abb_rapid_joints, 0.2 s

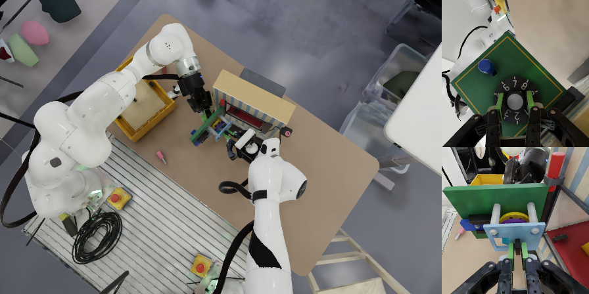R joints -34 9 61 -122 74 137 -112, 531 -17 197, 9 86 -50, 99 -11 0, 9. L joints -32 34 33 -88 -75 69 -105, 539 90 190, -50 -81 -31, 61 -7 -79, 33. Camera 361 -111 1267, 11 8 -99, 59 -81 0
T_ROB_R: MoveAbsJ [-34.2,9.2,60.6,-122.1,74.2,136.8,-112.4], vmax, fine, tool0;
T_ROB_R: g_MoveTo 8.8;
T_ROB_L: MoveAbsJ [-31.8,34.3,33.2,-87.6,-74.7,68.8,-105.4], vmax, fine, tool0;
T_ROB_L: g_MoveTo 32.6;

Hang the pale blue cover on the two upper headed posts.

T_ROB_R: MoveAbsJ [-34.1,9.2,60.5,-122.4,74.3,137.0,-112.7], vmax, fine, tool0;
T_ROB_R: g_MoveTo 0.0;
T_ROB_L: g_MoveTo 0.3;
